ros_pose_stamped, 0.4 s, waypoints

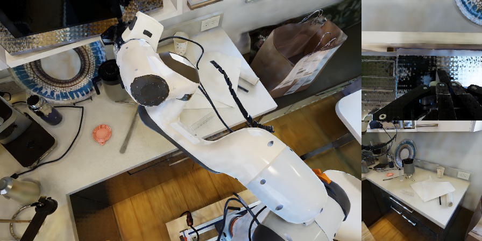R 661 214 569, 95 1 -33, -2 100 -1, 1. Camera 108 236 1030, 40 -15 -90, -35 -94 0
pose: {position: {x: 0.6613, y: 0.2138, z: 0.5689}, orientation: {x: -0.012, y: 0.814, z: 0.000, w: 0.581}}
gripper: {position: 0.0005}

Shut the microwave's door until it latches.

pose: {position: {x: 0.6976, y: 0.2200, z: 0.5694}, orientation: {x: -0.024, y: 0.824, z: 0.011, w: 0.566}}
gripper: {position: 0.0004}
